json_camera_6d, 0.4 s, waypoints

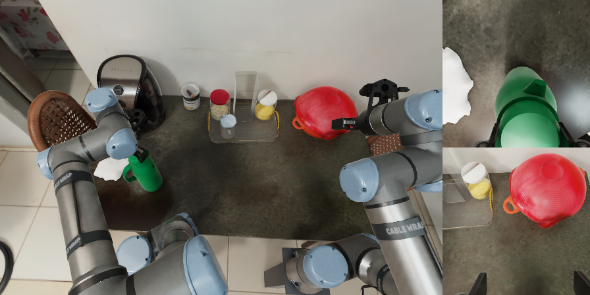R 400 -63 750, 2 3 100, 100 4 -2, 88. L -319 33 896, 0 52 86, 84 46 -28, 59. Camera 1035, 0 -52 -85
{"right": {"position": [0.400, -0.063, 0.750], "rotation": [0.037, -0.999, 0.026, 0.999, 0.037, -0.020], "gripper": 0.088}, "left": {"position": [-0.319, 0.033, 0.896], "rotation": [0.541, -0.720, 0.435, 0.841, 0.465, -0.276], "gripper": 0.059}}

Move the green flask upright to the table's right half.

{"right": {"position": [0.400, -0.063, 0.750], "rotation": [0.037, -0.999, 0.026, 0.999, 0.037, -0.020], "gripper": 0.088}, "left": {"position": [-0.318, 0.022, 0.878], "rotation": [0.548, -0.713, 0.437, 0.836, 0.469, -0.284], "gripper": 0.019}}
